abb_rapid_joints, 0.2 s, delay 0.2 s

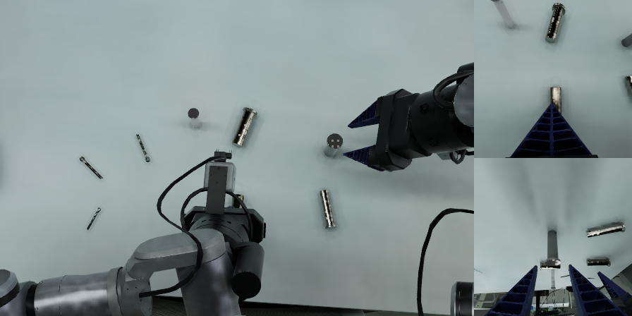R joints -44 -24 -2 -63 -55 91 12, 450 -152 89, 6 49 -87, -99 13 1, 47. L joints -33 27 -61 -114 5 88 13, 333 36 50, 52 -7 -85, -1 -100 8, 0. Camera 141 14 1122, 25 2 -97, 6 -100 0
T_ROB_R: MoveAbsJ [-43.7,-23.8,-1.5,-63.4,-55.0,90.6,11.8], vmax, fine, tool0;
T_ROB_R: g_MoveTo 46.8;
T_ROB_L: MoveAbsJ [-33.2,27.2,-61.0,-114.4,5.1,88.0,13.3], vmax, fine, tool0;
T_ROB_L: g_MoveTo 0.0;

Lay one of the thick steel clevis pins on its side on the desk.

T_ROB_R: g_MoveTo 46.3;
T_ROB_L: MoveAbsJ [-42.8,21.2,-51.3,-101.3,28.8,96.2,24.2], vmax, fine, tool0;
T_ROB_L: g_MoveTo 40.1;
